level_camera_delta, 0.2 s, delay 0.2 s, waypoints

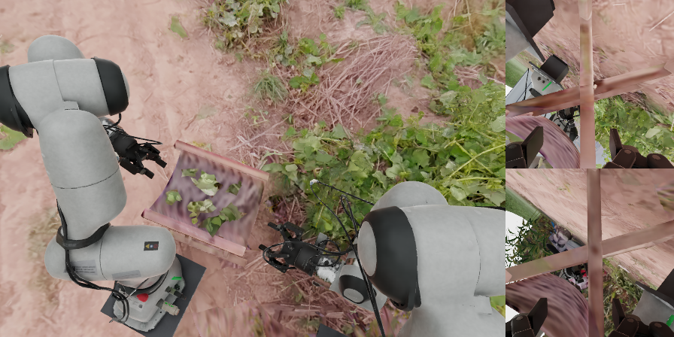R 37 893 220, -85 13 51, -34 61 -72, 75. L -311 886 433, 80 33 -50, 26 56 79, 75. Camera 1114, 0 90 45, 100 0 0

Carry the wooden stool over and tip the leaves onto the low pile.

R450523490499504511499 L543510477485487497501
